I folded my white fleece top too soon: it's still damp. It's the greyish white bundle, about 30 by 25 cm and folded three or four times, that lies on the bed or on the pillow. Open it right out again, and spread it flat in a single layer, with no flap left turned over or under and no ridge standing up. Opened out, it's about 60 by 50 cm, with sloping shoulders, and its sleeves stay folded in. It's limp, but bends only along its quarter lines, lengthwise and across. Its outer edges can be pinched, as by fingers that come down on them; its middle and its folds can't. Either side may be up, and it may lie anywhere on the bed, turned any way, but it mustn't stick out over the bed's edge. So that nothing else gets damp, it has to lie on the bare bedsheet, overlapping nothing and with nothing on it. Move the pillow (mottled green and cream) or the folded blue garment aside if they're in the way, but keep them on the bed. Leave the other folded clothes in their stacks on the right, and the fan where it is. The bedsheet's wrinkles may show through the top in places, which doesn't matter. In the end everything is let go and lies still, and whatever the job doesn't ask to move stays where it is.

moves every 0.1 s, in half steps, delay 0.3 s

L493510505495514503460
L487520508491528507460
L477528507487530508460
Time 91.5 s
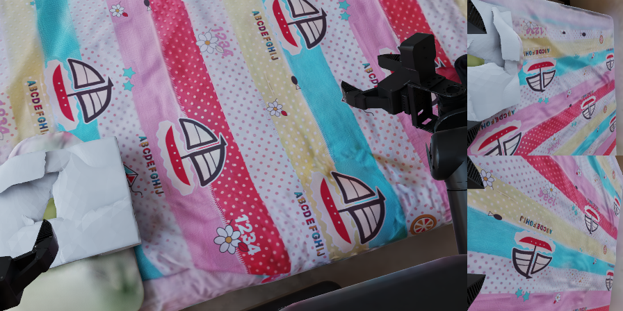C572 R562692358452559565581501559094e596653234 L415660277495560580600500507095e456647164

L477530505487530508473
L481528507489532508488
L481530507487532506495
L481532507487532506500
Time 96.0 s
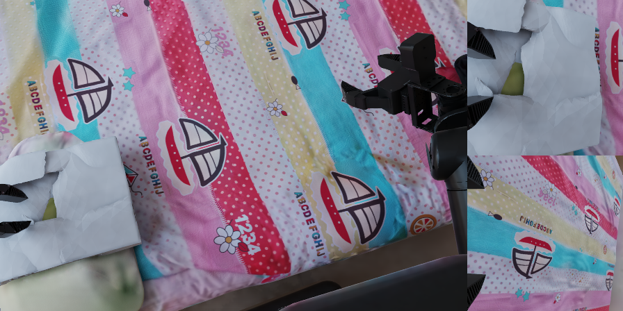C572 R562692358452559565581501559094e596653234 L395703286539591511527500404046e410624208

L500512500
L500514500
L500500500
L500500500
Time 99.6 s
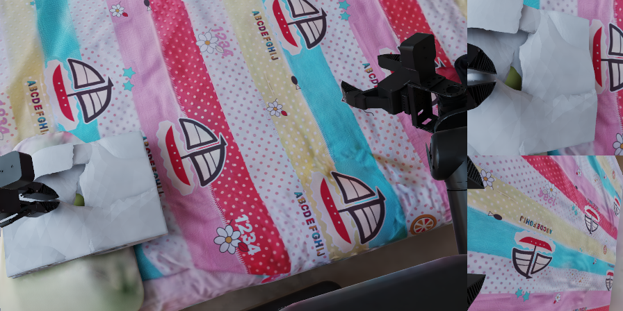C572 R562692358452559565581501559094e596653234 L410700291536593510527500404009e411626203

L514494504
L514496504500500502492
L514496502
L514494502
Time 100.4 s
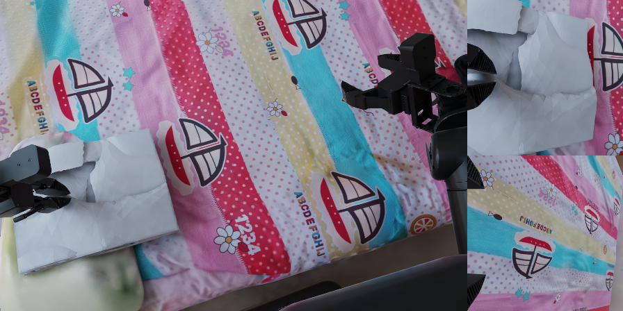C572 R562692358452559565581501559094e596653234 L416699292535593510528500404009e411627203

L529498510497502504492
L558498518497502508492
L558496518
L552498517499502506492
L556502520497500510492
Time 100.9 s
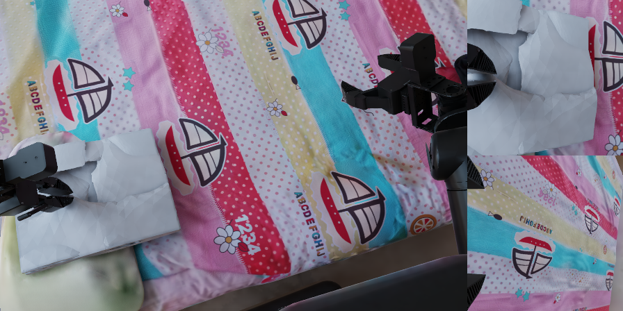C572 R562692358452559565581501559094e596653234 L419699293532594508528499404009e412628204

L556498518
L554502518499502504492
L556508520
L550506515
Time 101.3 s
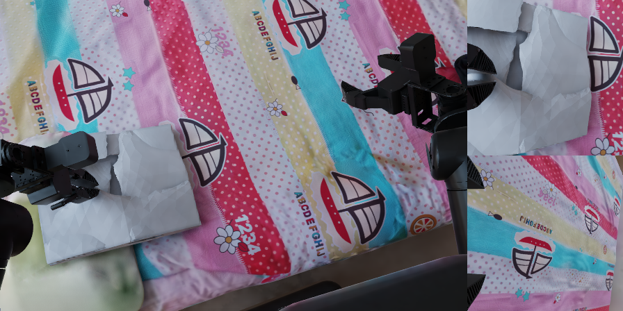C572 R562692358452559565581501559094e596653234 L431700297528596507527499404009e416631207

L544510514500502502492
L554514520
L546508515
L540510514501500496492
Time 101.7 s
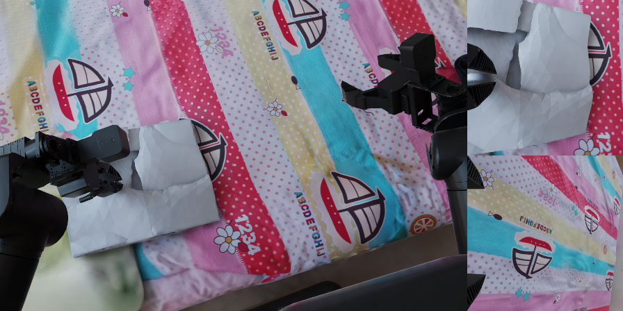C572 R562692358452559565581501559094e596653234 L440702300526596506527499404009e420634211

L546516519503498494492
L560524519503500490492
L554526516501500490492
L531516506
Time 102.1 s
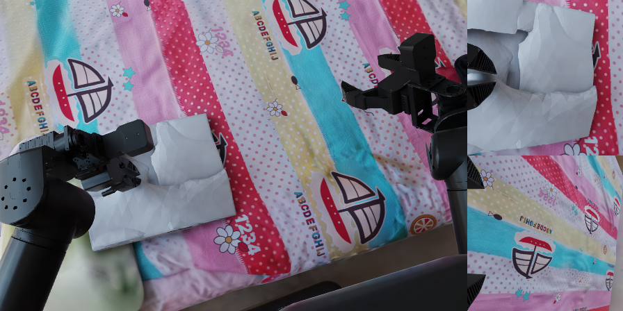C572 R562692358452559565581501559094e596653234 L450704303526596507527499404009e424637215

L527514506501500494492
L529516508503500492492
L531516506503500492492
L516510502
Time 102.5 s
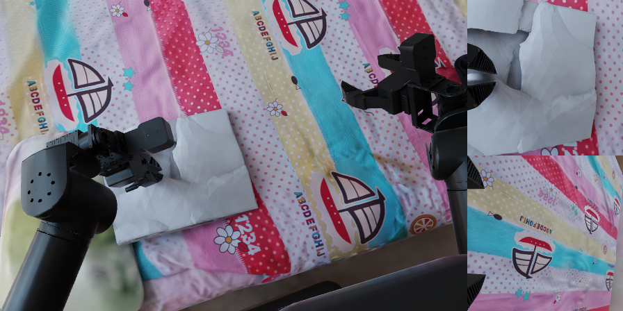C572 R562692358452559565581501559094e596653234 L459708306531595508527500404009e429640217

L514508504501500496492
L513508506501500496492
L513508506501500496492
L512506504501500496492
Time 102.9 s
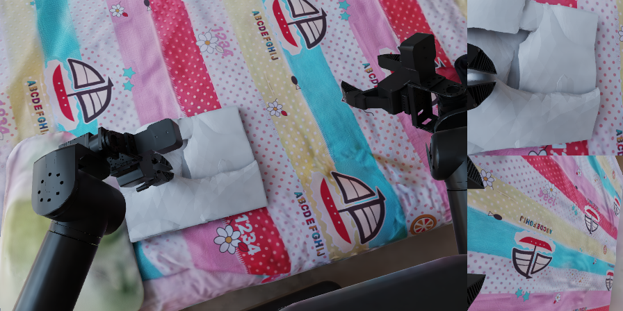C572 R562692358452559565581501559094e596653234 L464711308535593510526500404009e432642217

L510504503
L510504503501500496492
L512504504
L510506503501500496492
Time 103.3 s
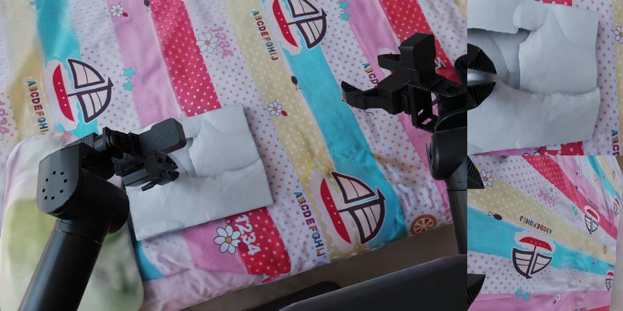C572 R562692358452559565581501559094e596653234 L467712309537592510526500404009e433643218

L506504503
hold
hold
hold
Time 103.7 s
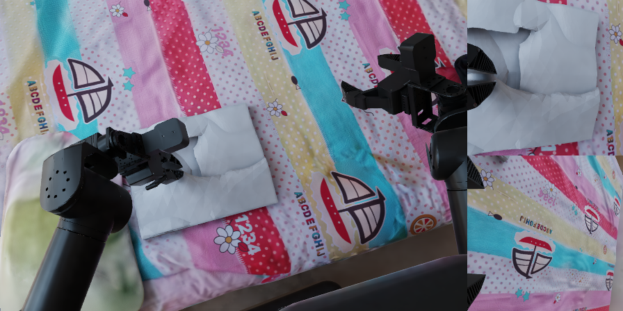C572 R562692358452559565581501559094e596653234 L469713309540591510526500403009e434643219

L504468503504498501492
L510436503508498503492
L512424488518500505492
L511428467522502505492
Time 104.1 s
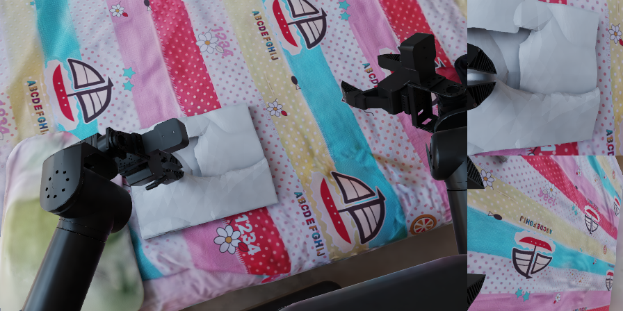C572 R562692358452559565581501559094e596653234 L469713309540591510526500404009e434643218

L514442445520502505492
L519448440522500505492
L522462432520500505492
L524472431518502505492
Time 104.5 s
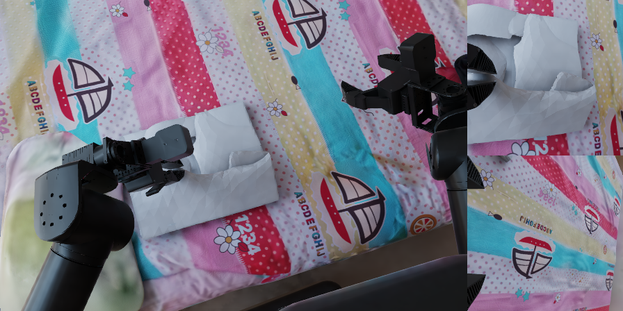C572 R562692358452559565581501559094e596653234 L471699305537591521526512404009e430643209

L517484450512502504492
L515492448510500501492
L517492438516500504492
L516498446510502503492
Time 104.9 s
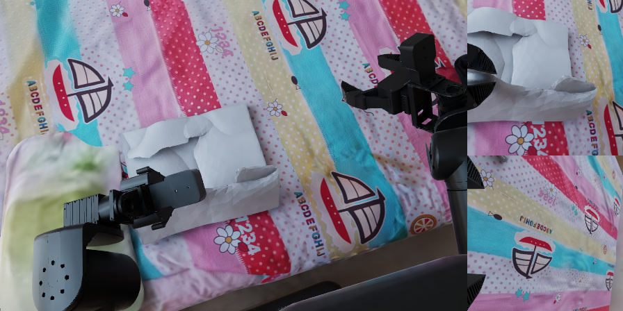C572 R562692358452559565581501559094e596653234 L475691293533588534526526407009e427642192

L516508446510500501492
L515510439516500504492
L514514441508502503492
L514520447508500503492
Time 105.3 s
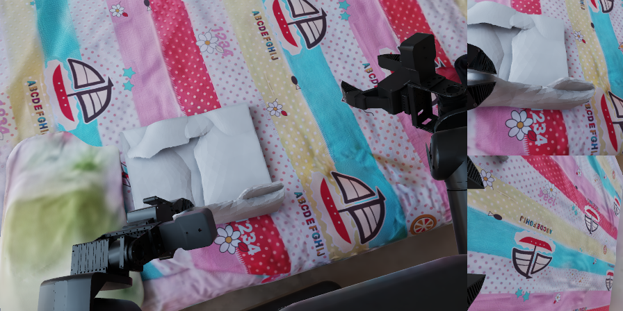C572 R562692358452559565581501559094e596653234 L478690283531585542525536410009e426639180

L512526445516500504492
L514528447508500503492
L511534449508500503492
L511540451514500504492
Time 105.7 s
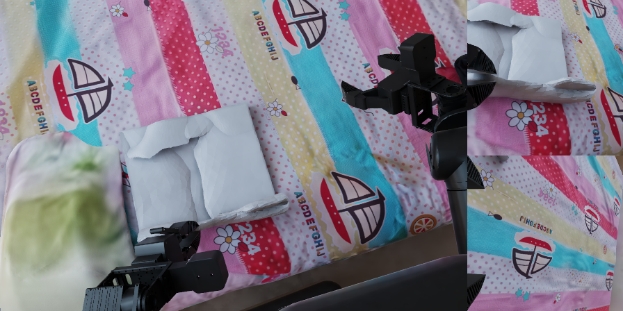C572 R562692358452559565581501559094e596653234 L481693274529581551524546414009e425633168

L511542451505502505492
L508544461505500505492
L506546469510500503492
L507550465506502503492
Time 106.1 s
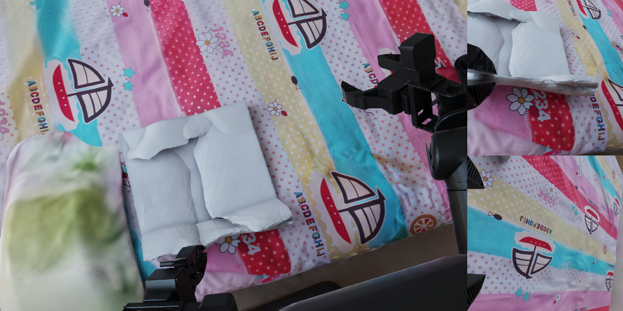C572 R562692358452559565581501559094e596653234 L483699264527577558523554419009e425627159

L503530478
L502524488504500503492
L499524494508498503492
L500528488
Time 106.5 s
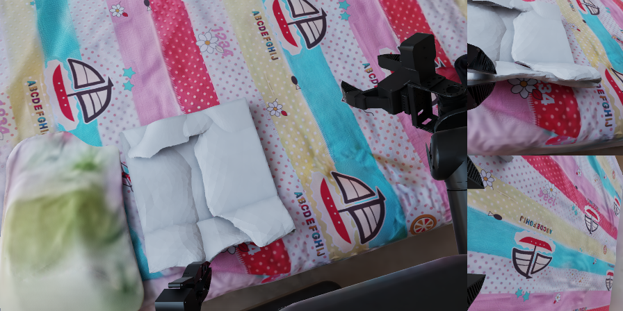C572 R562692358452559565581501559094e596653234 L485707258526574562521559422009e427626156

L499522492502500502492
L499516496504500501492
L499512496
L499512496502500502492
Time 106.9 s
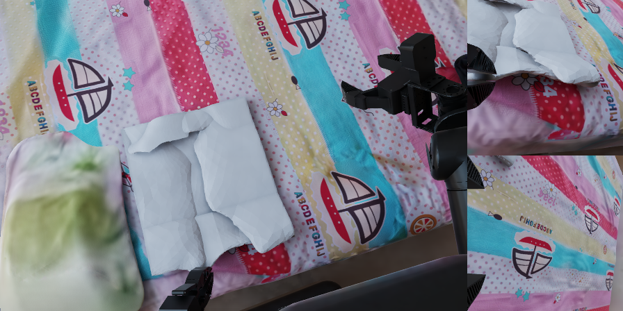C572 R562692358452559565581501559094e596653234 L485712257525572565521561424008e428626155

L499512496
L501512496504500503492
L498510498
L498506498
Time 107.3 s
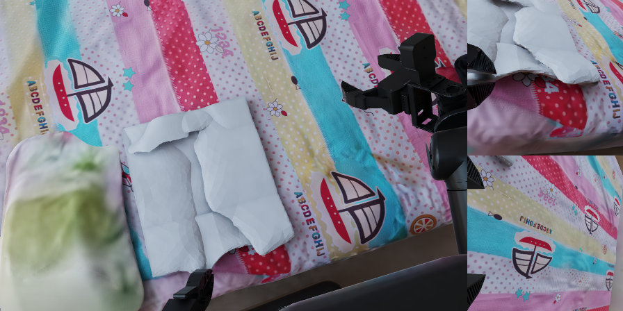C572 R562692358452559565581501559094e596653234 L485714256525571566521563425008e429627154

hold
hold
hold
L498498500500500500536
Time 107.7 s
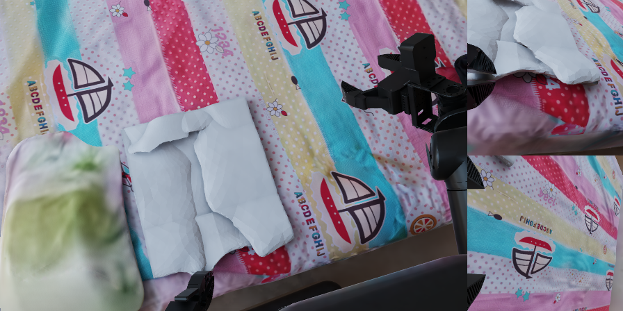C572 R562692358452559565581501559094e596653234 L485716255524570567520564426008e430627154

L498494498500500500536
L497486495500500500529
L497480492500500500512
L490468503496500499500
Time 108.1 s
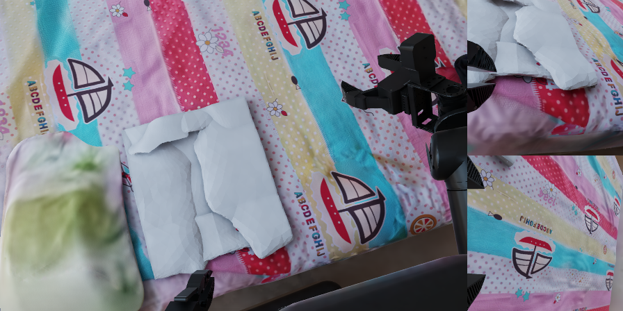C572 R562692358452559565581501559094e596653234 L485715255524570567520564426023e429627154

L484456516490498501500
L477468545488498502500
L481486566486498500500
L473492577486496502500
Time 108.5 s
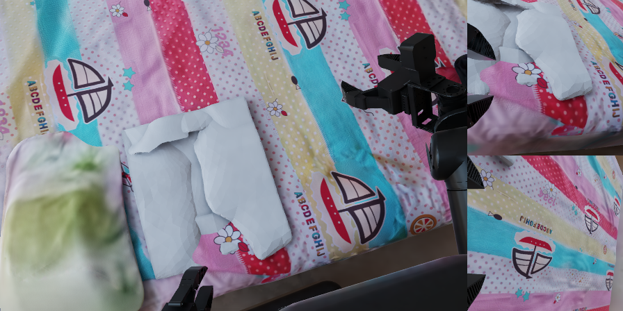C572 R562692358452559565581501559094e596653234 L484711255524572565521562424043e428625154

L483492552493496503500
L483496550494498501500
L484504554484498500500
L473496577485496504500
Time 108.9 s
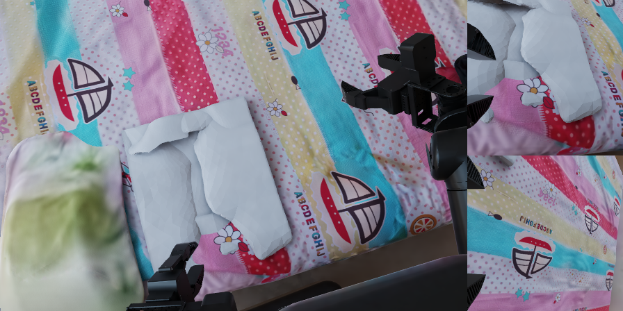C572 R562692358452559565581501559094e596653234 L479708266521579558521554418043e428631161

L485494550493498503500
L483496550494498501500
L482504554484498502500
L473496575486496502500
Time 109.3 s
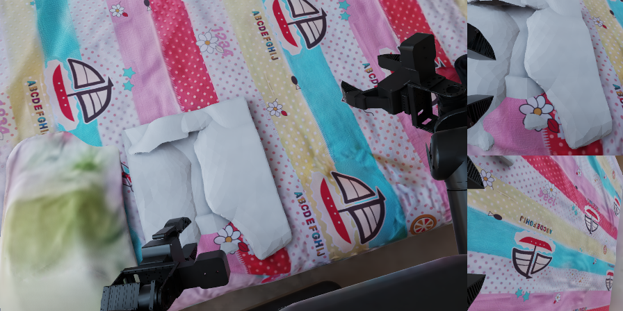C572 R562692358452559565581501559094e596653234 L476708277520584550522546414043e430639171

L485496550492498501500
L483498548492496503500
L482502556486496502500
L475496573486496502500
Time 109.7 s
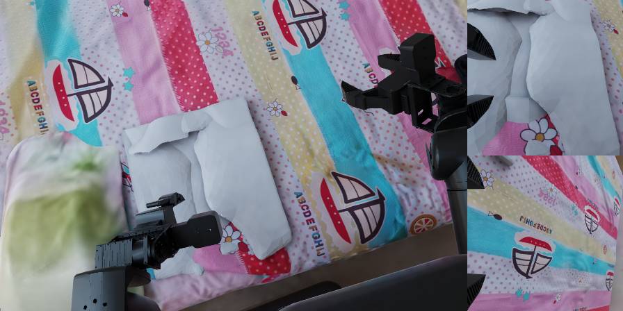C572 R562692358452559565581501559094e596653234 L472708288518589542524538410043e432644184

L481498548492498503500
L483498548490498503500
L482504556484498502500
L475496575486496502500
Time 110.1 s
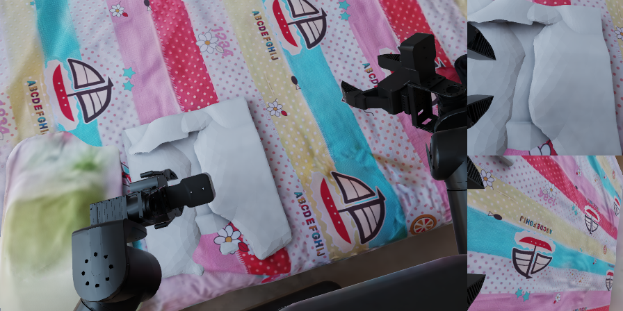C572 R562692358452559565581501559094e596653234 L468708299516593534526530408043e434646198

L483498546490498503500
L483496546490498503500
L480502554484498502500
L474496571486496502500
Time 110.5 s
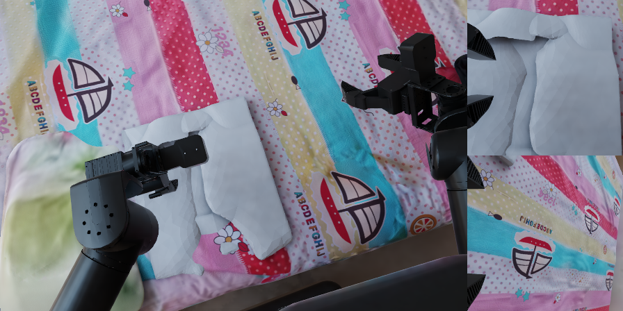C572 R562692358452559565581501559094e596653234 L465708310515596525527520406043e436646213

L481498546492498503500
L484500544490498503500
L480506554482498501500
L477498565484496502500
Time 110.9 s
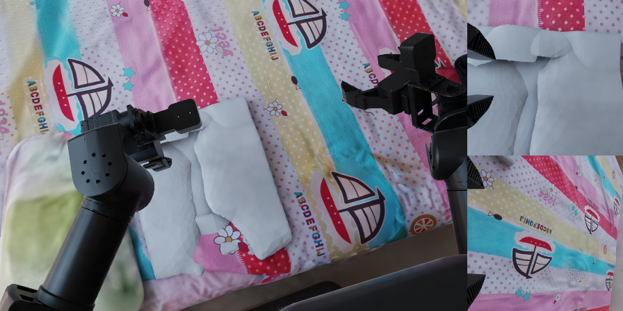C572 R562692358452559565581501559094e596653234 L461708320513598516529512405043e439642228

L480498544490496503500
L489516521
L493532507
L496534501e505486519
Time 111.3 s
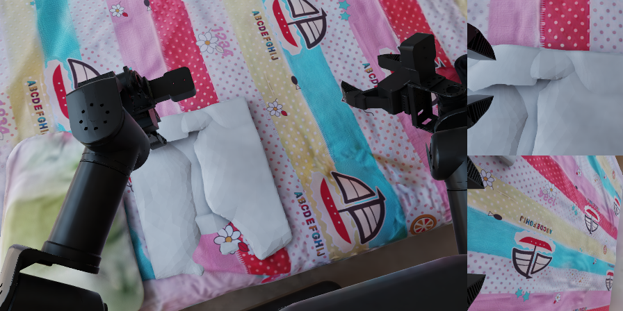C572 R562692358452559565581501559094e596653234 L458709331512599507530502405043e444635242

L497526504496500499500e503484519
L492518503
L495516503
L498516500
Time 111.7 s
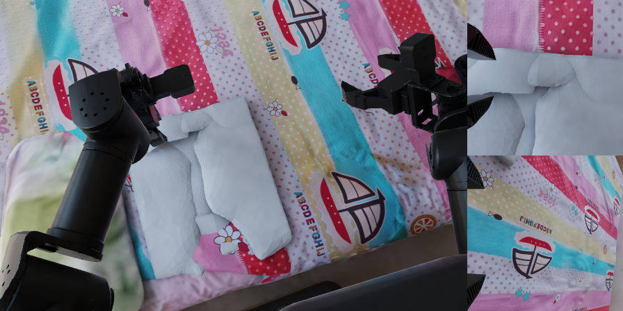C572 R562692358452559565581501559094e596653234 L457714333513599505531501405043e446632247

L500512500
L500512502
L500512502
L498510502
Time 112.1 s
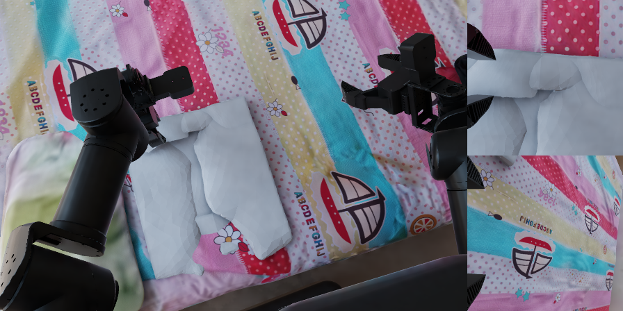C572 R562692358452559565581501559094e596653234 L456717334512599504531500405043e448631249

L500506500e497488510
Le493490505
L492498499
hold
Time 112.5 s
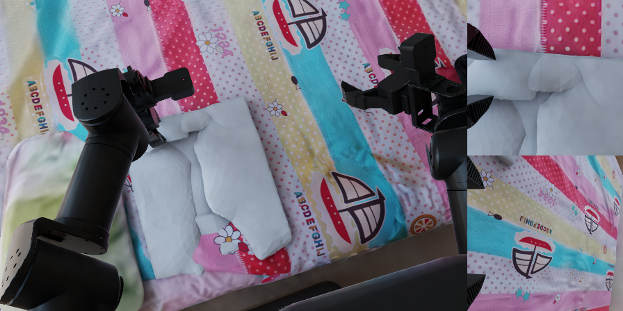C572 R562692358452559565581501559094e596653234 L457719334513599504531500405043e449630250

hold
hold
hold
hold
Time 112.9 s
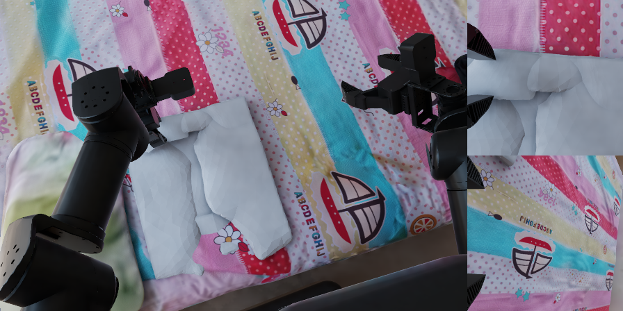C572 R562692358452559565581501559094e596653234 L457719334512599504531500405043e448629251

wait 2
L501504496
L503506494
L503510490
L503510492
L501512492
L501510494
L501512496
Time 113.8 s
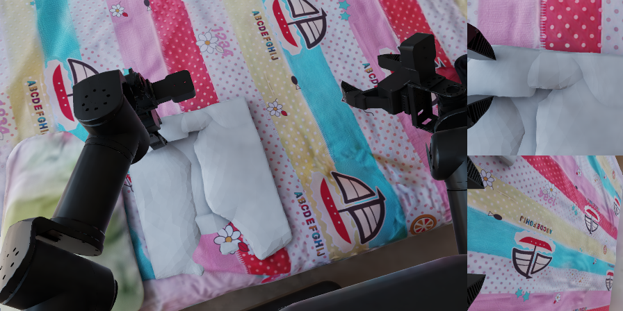C572 R562692358452559565581501559094e596653234 L457720333512599504531500405043e448630250

L500512498
L502512498e499492508
L502514498e501490510
L492512501
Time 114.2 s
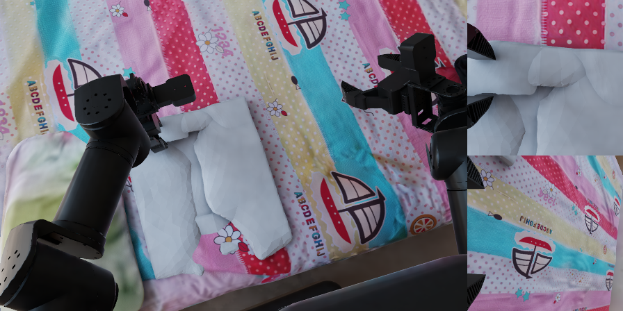C572 R562692358452559565581501559094e596653234 L457722332512599504531500405043e448630249

L496512499
L500512500
L500500500
L500500500
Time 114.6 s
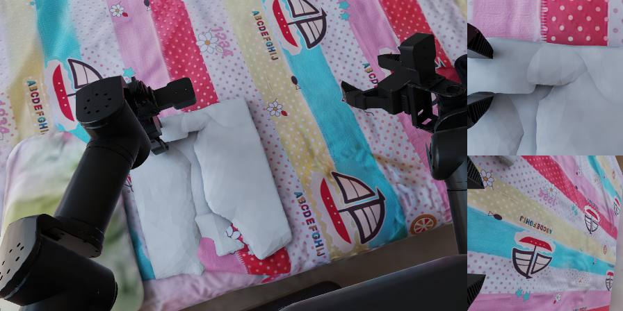C572 R562692358452559565581501559094e596653234 L457725332512599504531500405044e448629250

hold
hold
L500502500500500500460
L500502500500500500460
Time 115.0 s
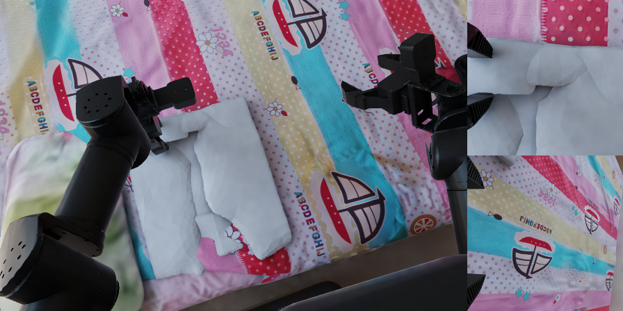C572 R562692358452559565581501559094e596653234 L457725332512599504531500405044e449629251

L500502502500500500465
L498504500500500500483
L498504498500500500486
L498504498500500500486
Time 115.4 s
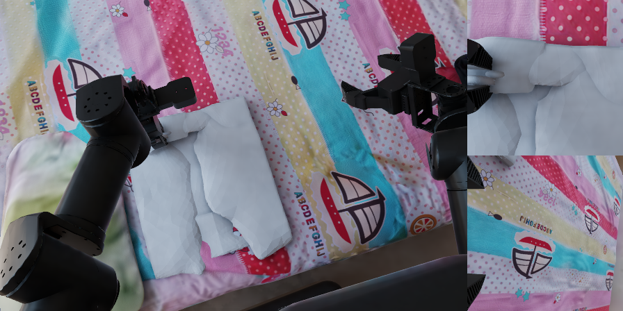C572 R562692358452559565581501559094e596653234 L457725332513599504530500405015e449629251

L498504498500500500486
L498504498
L498504498
L498504498
L498504498
L498504498
L498504498
L498504498
L498504498
L498504498
L498504498
L498504498
L498504498
L498504498
L498504498
L506486471500500502490
L514468441499500504490
L514454462499504504490
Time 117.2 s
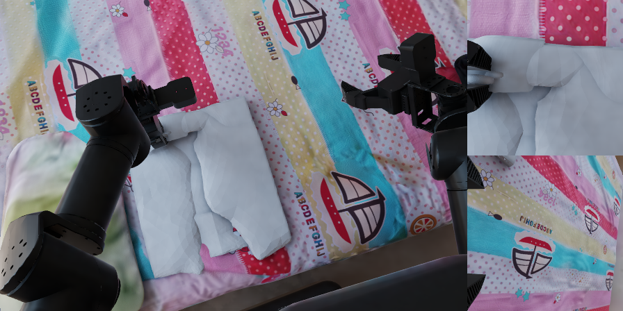C572 R562692358452559565581501559094e596653234 L457725332513599504530499405014e448629250

L511442495497508504488
L495450536499506504489
L486466555502504502491
L485478548502504502491
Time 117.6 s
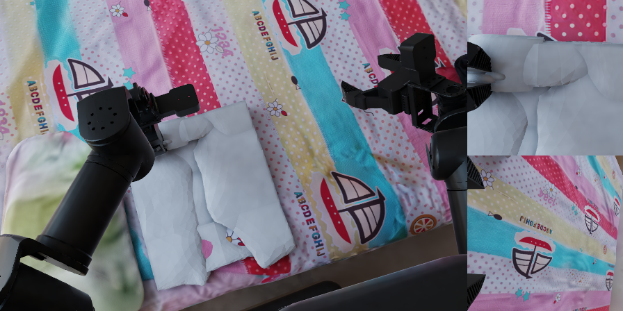C572 R562692358452559565581501559094e596653234 L458718325510599502530499405011e441632244

L490484529502502502491
L492496525
L494504527500502500491
L492502527
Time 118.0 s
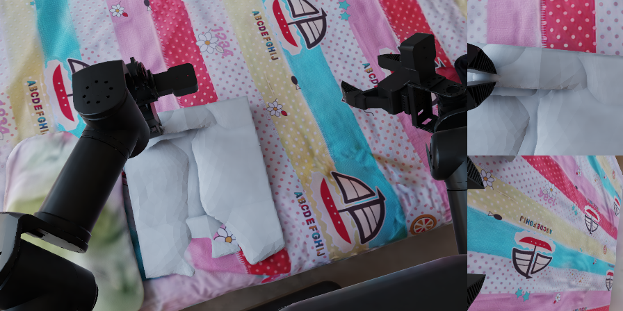C572 R562692358452559565581501559094e596653234 L457711333508600502526500404009e444627250

L491500523
L494500517500500498491
L494498515
L494498515
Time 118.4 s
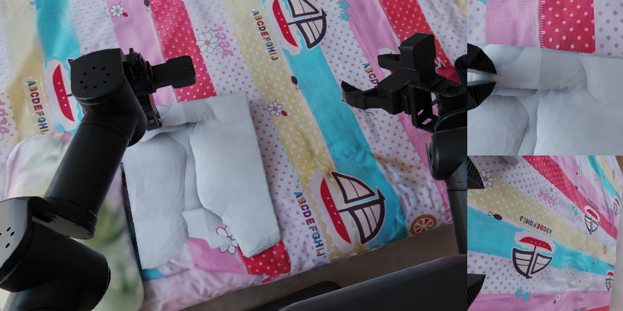C572 R562692358452559565581501559094e596653234 L456712338508600502525499403009e448624255

L496498516502502500491
L498498516
L496500514
L497498508
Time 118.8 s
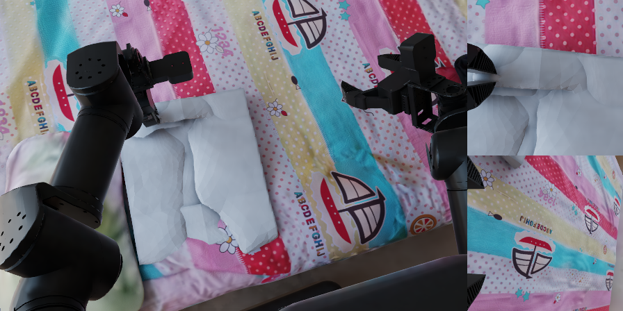C572 R562692358452559565581501559094e596653234 L455713340509600501525499403009e452620259

L495496503
hold
hold
hold
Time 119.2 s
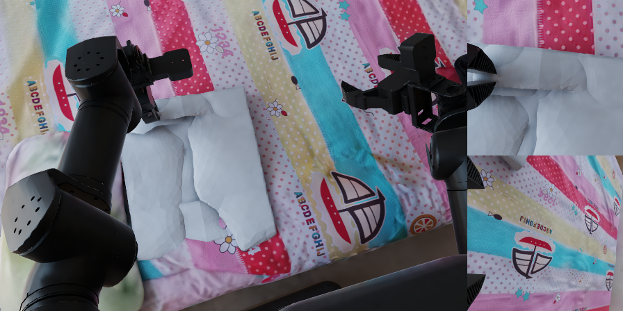C572 R562692358452559565581501559094e596653234 L454713342509600502524500403009e457617262

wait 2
L512518488500496500491
L517534478500492500491
L519534477
L517526478500496498491
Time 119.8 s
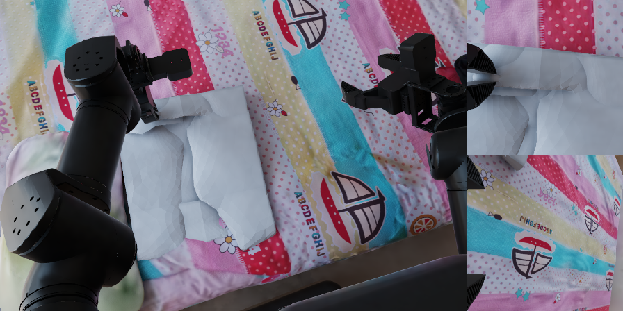C572 R562692358452559565581501559094e596653234 L454713342508600502525500403009e456618261

L515522480
L517524478498496498491
L514516484
L512512486500498500491
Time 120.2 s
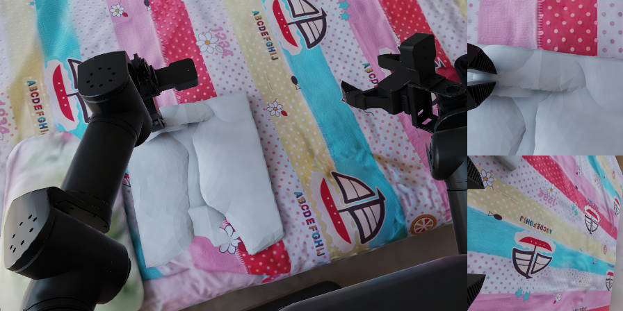C572 R562692358452559565581501559094e596653234 L457719338508600503529501404009e454623257

L510512487500498500491
L512512488e493502495
L510510487498496500491e490500497
L503508490
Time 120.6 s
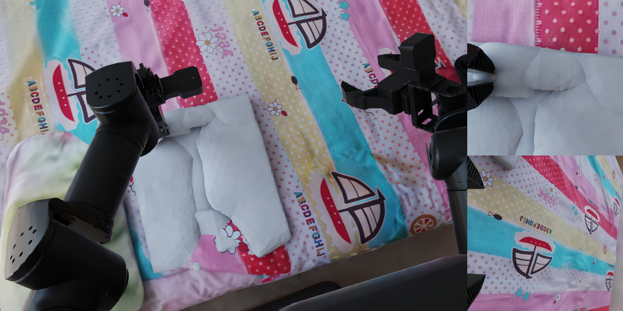C572 R562692358452559565581501559094e596653234 L459721336508600503531501405009e452626254

L506508489
L506508489
L505508491
L503506494
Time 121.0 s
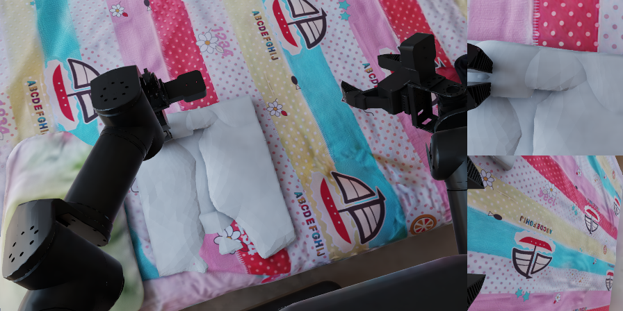C572 R562692358452559565581501559094e596653234 L460723334508600503533500405009e451627254

L503504494
L503504494
L503504494
L503504496
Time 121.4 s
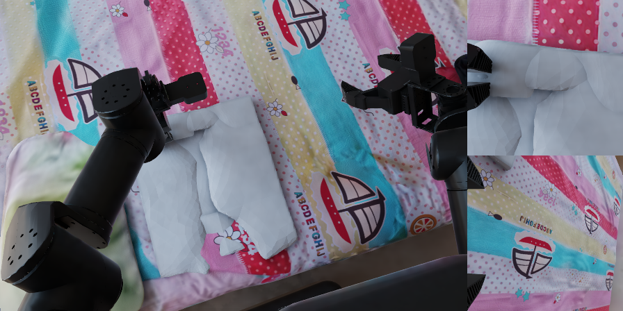C572 R562692358452559565581501559094e596653234 L461723333508600503533500406009e451627253

L501504496
hold
hold
hold
